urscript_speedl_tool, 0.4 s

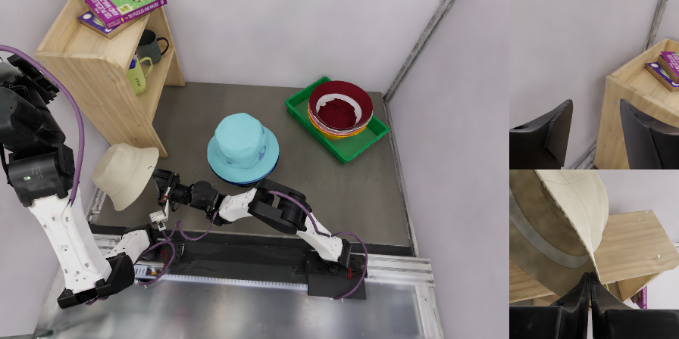R -313 742 383, -94 -23 25, 22 -97 -8, 1. L -470 388 414, -61 -19 77, 79 -9 60, 50. Camera 958, 0 88 47, 100 0 0

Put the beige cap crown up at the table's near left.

speedl(in_tool([0.000, 0.003, 0.000, 0.00, 0.00, 0.01]), a=5) # right
rq_move(255) # right
speedl(in_tool([0.000, 0.000, 0.000, 0.00, 0.00, 0.00]), a=5) # left
rq_move(106) # left
